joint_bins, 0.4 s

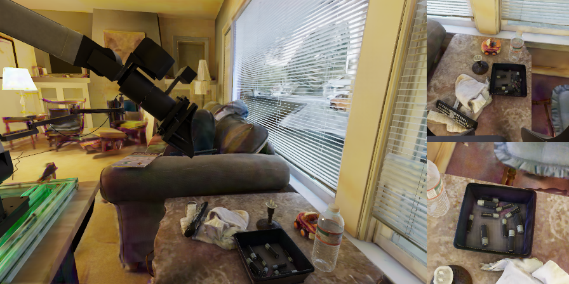R joints -2 88 64 -15 -3 -2, 419 -9 351, 77 2 -63, 2 -100 0, 64. Camera 347 -487 500, 27 93 -26, 96 -27 3

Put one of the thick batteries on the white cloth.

126 161 132 158 122 124 219
